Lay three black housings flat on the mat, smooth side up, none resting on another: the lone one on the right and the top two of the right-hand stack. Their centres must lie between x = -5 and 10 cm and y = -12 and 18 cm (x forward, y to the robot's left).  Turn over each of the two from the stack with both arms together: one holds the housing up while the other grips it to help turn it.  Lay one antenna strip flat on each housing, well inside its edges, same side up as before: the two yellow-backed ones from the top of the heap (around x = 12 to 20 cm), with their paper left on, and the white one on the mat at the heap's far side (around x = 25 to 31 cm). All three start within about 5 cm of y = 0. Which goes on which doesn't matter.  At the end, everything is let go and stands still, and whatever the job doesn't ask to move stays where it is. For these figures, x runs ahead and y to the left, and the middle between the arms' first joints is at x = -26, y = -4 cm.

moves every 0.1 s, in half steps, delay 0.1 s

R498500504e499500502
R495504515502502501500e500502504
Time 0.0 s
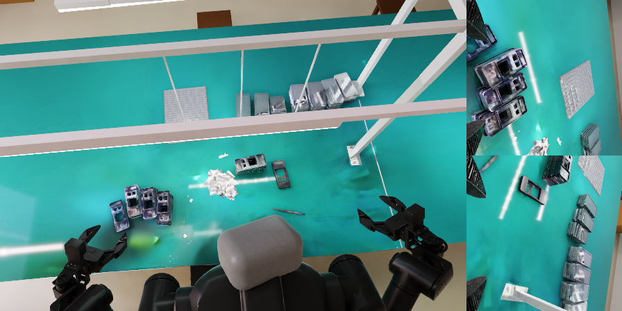C568 R617770315463560571588499547093e594752202 L393773291521559578597500475092e441752187

R486506533505504504500e502506510
R476510551507504508500e503508517
R470514563507504508500e503512521
R460518570506506510500e503514526
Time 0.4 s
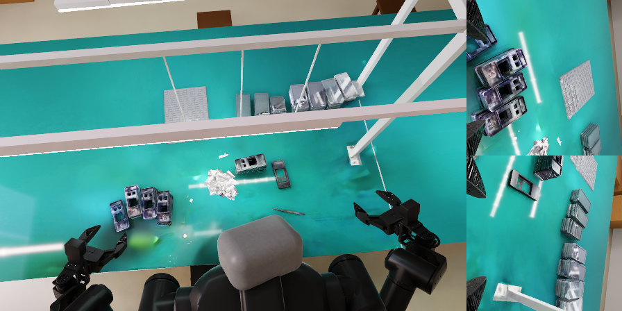C568 R614772324464556575590500543093e594753205 L393773291521559578597500475092e441752187

R450520578506508510500e504514529
R442526581506508512500e502514532
R433532581504508511500e503516535
R425538579501508512500e503516537
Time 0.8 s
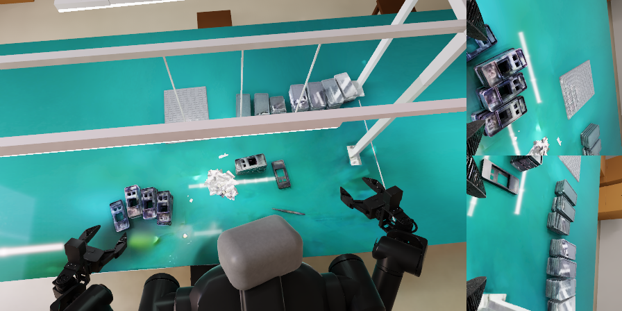C568 R605777340467550580593504536093e595756211 L393773291521559578597500475092e441752187

R415540572498508510500e503514539
R411546566494508508500e503514541
R405548556493506506500e503512541
R402552544490506502500e502512538
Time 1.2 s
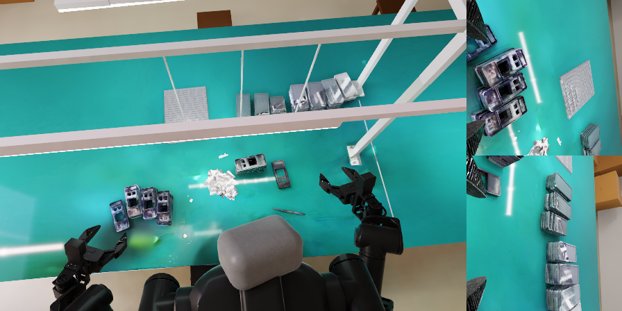C568 R589787353470551581595510528093e595758218 L393773291521559578597500475092e441752187

R400556530488504501500e500510538
R402556520487502498500e500508538
R410556508486502493500e501508536
R414552499486500491500e502506534
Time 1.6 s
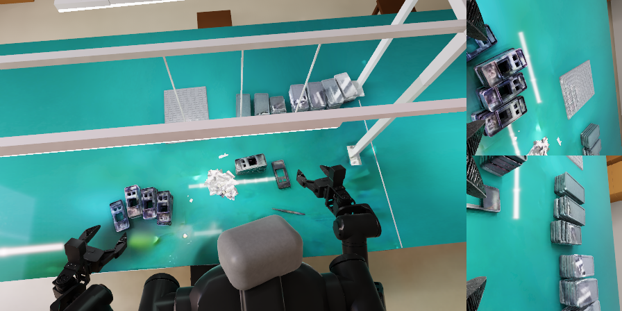C568 R571798358476559577597510523093e595760225 L393773291521559578597500475092e441752187

R420548491486498491500e501504529
R433546483487498490500e501504527
R443536484490498489500e500502522
R453532482492498489500e501502521
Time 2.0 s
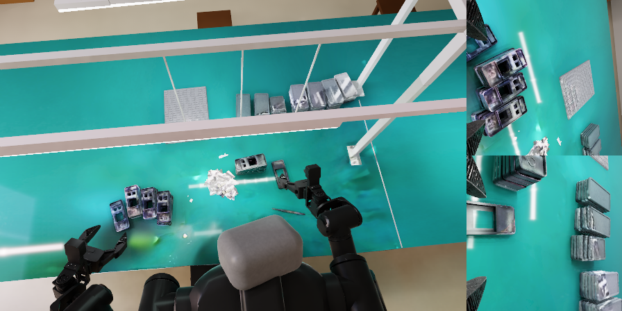C568 R558808355481567571597505522093e595761231 L393773291521559578597500475092e441752187

R465524485494498490500e501502516
R476520486495496491500e501500512
R486510493498498495500e501500507
R495506497e501500503
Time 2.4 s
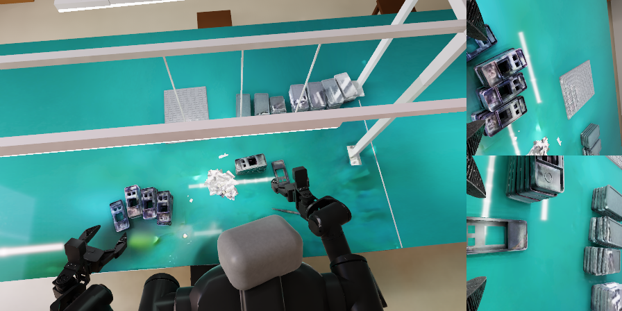C568 R553812352484571569597500523093e595761233 L393773291521559578597500475092e441752187

R498502499
hold
hold
hold
R498508508500500500481
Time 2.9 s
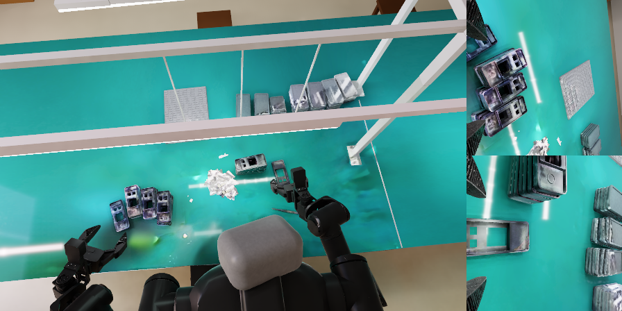C568 R553812352484571569597500523093e595761233 L393773291521559578597500475092e441752187

R498518514500500500481
R497524516500500500485
R497526516500500500493
R496526518
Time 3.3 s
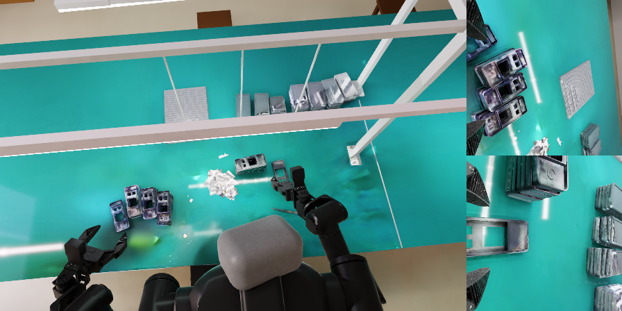C568 R552816355484571569597500522075e595762235 L393773291521559578597500475092e441752187

R496518514
R495518511
R494522513e506498516
R497518507e508498515
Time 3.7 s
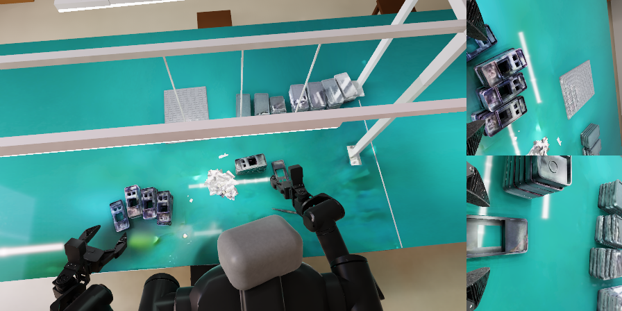C568 R551820358484570569597501522075e595762237 L393773291521559578597500475092e441752187

R500516504
R497516505
R498512504498500499471
R499504502500500500471
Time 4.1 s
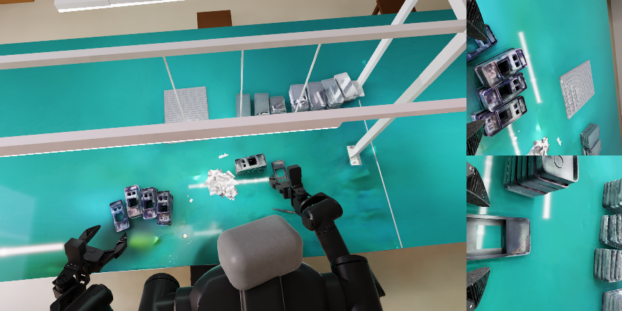C568 R551823359484571569597500523069e595762239 L393773291521559578597500475092e441752187

R499500502500500500476
R500502500500500500490
R498502499500500500491
R498502499500500500491
hold
R495492491
R493482486
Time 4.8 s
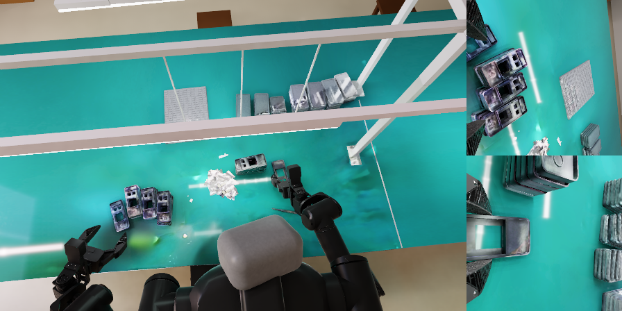C568 R551823358484571569597500522055e595762239 L393773291521559578597500475092e441752187

R493476483
R494474484
R493476483
R493474483
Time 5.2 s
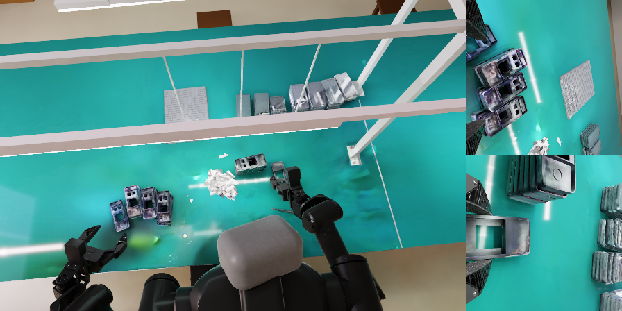C568 R549818355484571569597500523055e595762236 L393773291521559578597500475092e441752187

R493476486e510496494
R493482483e512496494
R495488482
R492490480
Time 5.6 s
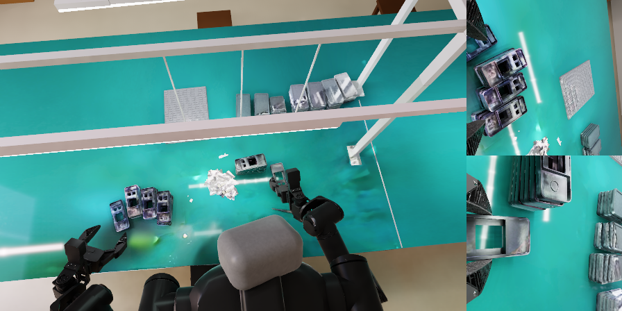C568 R548815351484571569597500522055e596761234 L393773291521559578597500475092e441752187

R494492484
R493492486
R493492486
R493492488
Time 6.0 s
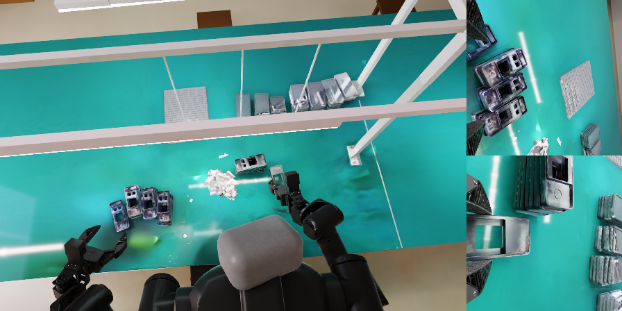C568 R547813349484571569597500522055e596761232 L393773291521559578597500475092e441752187

R494494490
R495496491
R495496491
R495496491
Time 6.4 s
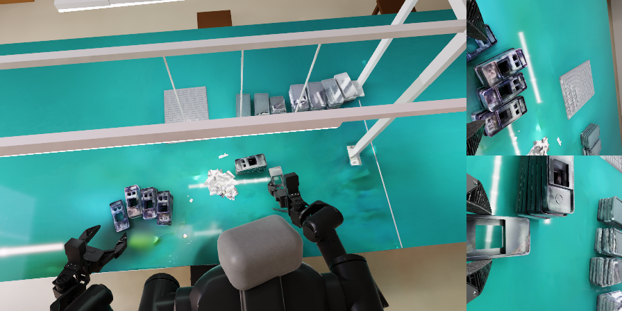C568 R546812347484571569597500522055e596761231 L393773291521559578597500475092e441752187

R495494491e509496500
R495496491e511496501
R498496495
R498496495
